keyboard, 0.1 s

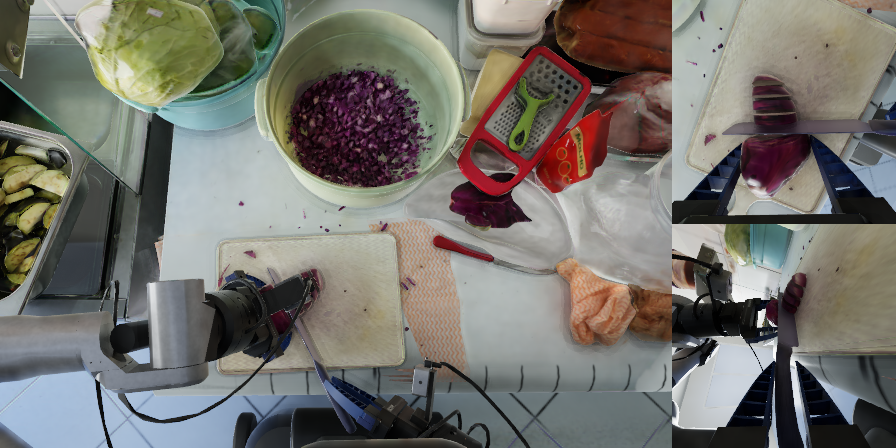R -3 853 -60, -83 21 52, 31 94 11, 28. L -106 872 59, 30 94 15, 47 -1 -88, 84. Camera 895, 0 97 24, 100 0 0

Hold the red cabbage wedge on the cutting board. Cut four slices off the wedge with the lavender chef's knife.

R> x28 L> d1 r2 w1 x24
